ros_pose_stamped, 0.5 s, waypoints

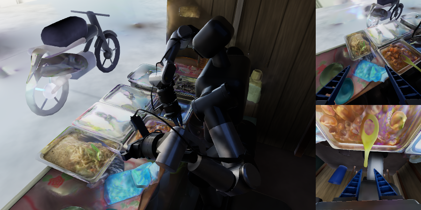R 162 58 154, -44 11 -89, 2 -99 -13, 35. L 247 405 290, 75 -32 -57, -42 -91 -4, 101. Camera -99 923 926, 34 -74 -58, -91 -41 0
right_pose: {position: {x: 0.1619, y: 0.0578, z: 0.1539}, orientation: {x: -0.972, y: -0.024, z: 0.226, w: 0.064}}
right_gripper: {position: 0.0349}
left_pose: {position: {x: 0.2465, y: 0.4055, z: 0.2897}, orientation: {x: 0.864, y: -0.199, z: 0.456, w: 0.081}}
left_gripper: {position: 0.1010}

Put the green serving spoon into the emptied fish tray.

right_pose: {position: {x: 0.1277, y: 0.0756, z: 0.0717}, orientation: {x: -0.973, y: 0.004, z: 0.223, w: 0.055}}
right_gripper: {position: 0.0359}
